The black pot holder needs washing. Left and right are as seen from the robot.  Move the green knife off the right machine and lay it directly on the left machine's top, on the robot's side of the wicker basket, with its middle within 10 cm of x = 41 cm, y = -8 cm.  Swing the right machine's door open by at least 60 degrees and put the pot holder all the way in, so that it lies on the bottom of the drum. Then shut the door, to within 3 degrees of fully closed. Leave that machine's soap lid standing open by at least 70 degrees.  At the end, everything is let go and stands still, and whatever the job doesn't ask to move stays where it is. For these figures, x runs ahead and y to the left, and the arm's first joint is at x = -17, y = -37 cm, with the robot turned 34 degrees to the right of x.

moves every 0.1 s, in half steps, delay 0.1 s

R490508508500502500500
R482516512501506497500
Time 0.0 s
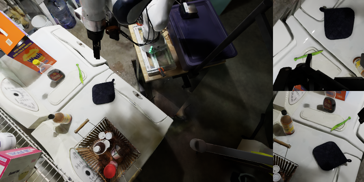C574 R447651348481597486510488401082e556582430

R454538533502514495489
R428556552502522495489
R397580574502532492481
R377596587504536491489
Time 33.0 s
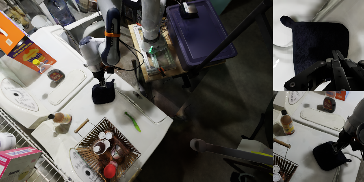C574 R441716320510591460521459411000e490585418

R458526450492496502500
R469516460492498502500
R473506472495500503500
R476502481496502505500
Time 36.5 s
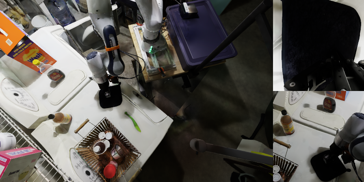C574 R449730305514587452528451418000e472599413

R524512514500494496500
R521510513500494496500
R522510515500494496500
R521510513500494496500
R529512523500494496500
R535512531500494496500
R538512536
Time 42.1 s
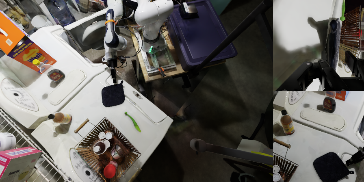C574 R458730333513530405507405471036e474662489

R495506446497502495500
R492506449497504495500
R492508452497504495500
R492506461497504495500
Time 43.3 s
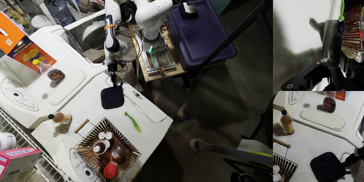C574 R458730325513528405505404472010e469667483

R497506499502502499490
R500506504
R501506506
R501506506
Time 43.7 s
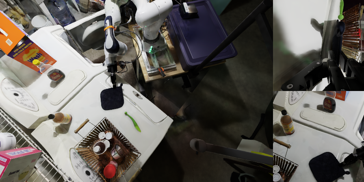C574 R457730324513528405504404472010e468668482

R501506506
R502492508
R502478508
R502450512
R505424513
R507402528503498501490
R510392543507498501491
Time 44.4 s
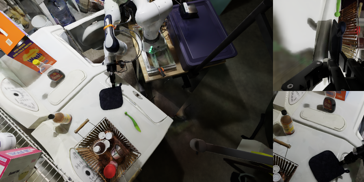C574 R456724323511528405504404472008e469664484

R506394572515500503492
R505398596524502502492
R511416602527500503492
R519436599529498502492
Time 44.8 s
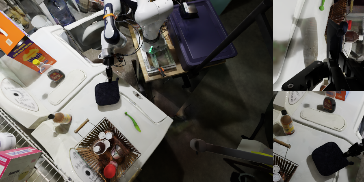C574 R451707331505532405503405468008e476648488

R527464581526494501492
R525482562523494501492
R523494537516494500492
R521500521509494500492
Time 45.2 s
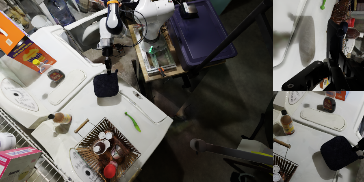C574 R452702341504541409503409459008e487631492

R518500511504494500492
R515496506502494499492
R512494505502494499492
R510494506502494499492
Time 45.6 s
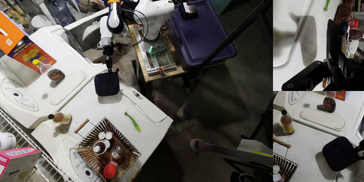C574 R453702342505543410503410457008e489628492

R507494505
R503496505
R500498504
hold
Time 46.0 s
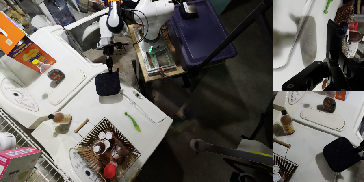C574 R454702342507543410504410457008e490627492

hold
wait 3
R494496510498502501492
R489494525498504501492
R472488561498512501492
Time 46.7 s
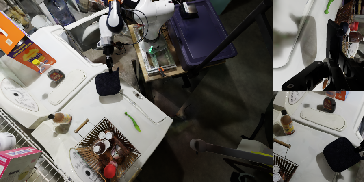C574 R454702343507544410504410456008e494626493

R458482597497518502492
R443476635497524502492
R436472660497528502492
R432470673497530504492
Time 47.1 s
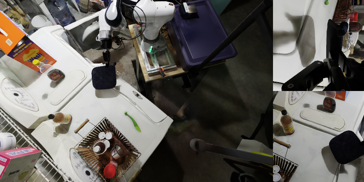C574 R446699359498542409497409458008e511624497

R432470673498530505492
R431478672499530507492
R427484669499530507492
R422506667501530506492
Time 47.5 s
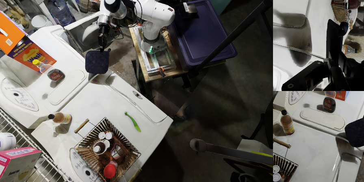C574 R436695385481541411489409461008e537623498

R418526665503530505492
R422564656510530501492
R426596647517530497492
R433628629522528495492
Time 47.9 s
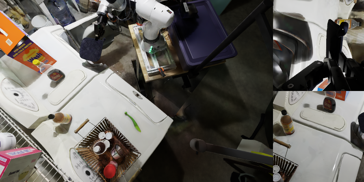C574 R425700409466542416481409462008e545623497

R432650616528528493492
R430668592530528492492
R427678575532528491492
R423684550527518494492
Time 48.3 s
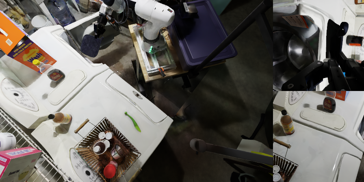C574 R416721425455553428468415458008e535624499

R422688532520510498492
R414688507513502502492
R410690486506500503492
R409694464
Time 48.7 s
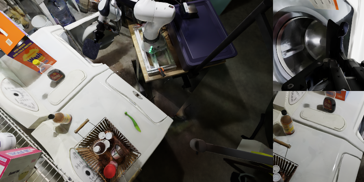C574 R406745430454561435463421451008e515635502

R410698450
R414694440500496504492
R419690437
R428672442
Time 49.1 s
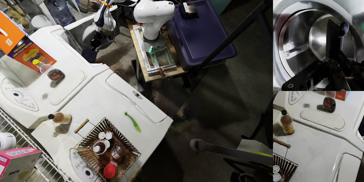C574 R394768425455561434464420452008e498654502

R439656445
R450640448504498500492
R458630450506498499492
R465624449509498495492
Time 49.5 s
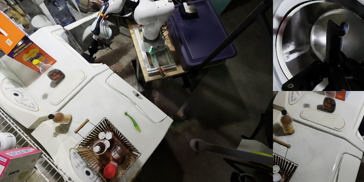C574 R383783420454560435463420453008e487670496

R468622447509496495492
R471622443510496492492
R471624440509498491492
R473626439508498489492
